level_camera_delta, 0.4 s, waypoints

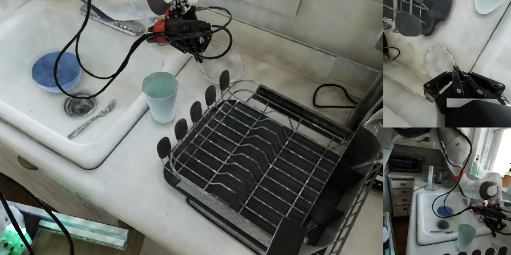R 20 689 702, 34 94 -7, -91 34 23, 4. Camera 756, 0 83 56, 100 0 0

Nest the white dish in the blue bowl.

R490450496498498504496
